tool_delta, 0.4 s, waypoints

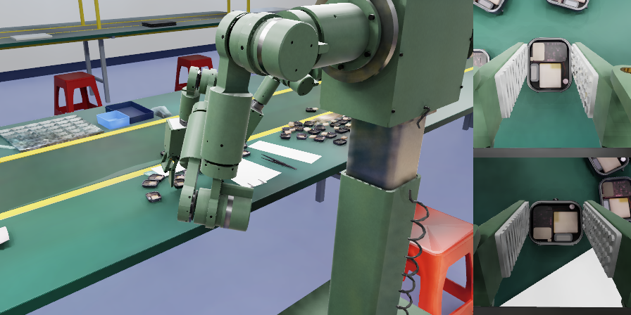R -58 544 1192, -52 86 -3, -7 0 100, 43. L -158 543 1116, -18 91 38, 90 0 43, 35. Camera 584, 0 39 92, 100 0 0

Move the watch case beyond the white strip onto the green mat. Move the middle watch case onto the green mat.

R497494504500499500490 L498500505500500500489
